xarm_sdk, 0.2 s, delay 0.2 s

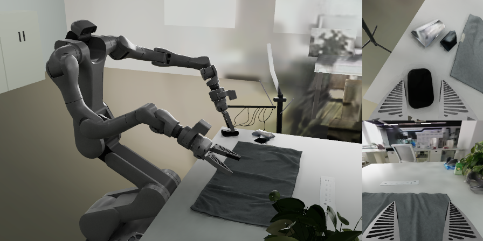R 515 -233 149, 90 0 -43, -1 -100 -3, 119. L 350 421 39, 41 -6 -91, 39 -89 23, 88. Base. Camera 791 -1532 811, -33 88 -34, 94 35 0
right.set_servo_cartesian([515.2, -233.0, 148.8, -176.6, -64.7, -3.6])
right.set_gripper_position(844)
left.set_servo_cartesian([349.7, 421.1, 38.9, 165.7, -20.3, 28.6])
left.set_gripper_position(626)
base.move(0.0, 0.0, 0.0)

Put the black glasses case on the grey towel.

right.set_servo_cartesian([515.0, -233.1, 148.5, -176.6, -64.7, -3.6])
left.set_servo_cartesian([349.9, 421.3, 35.2, 165.8, -20.3, 28.6])
left.set_gripper_position(633)
base.move(-0.2, 0.2, 0.0)
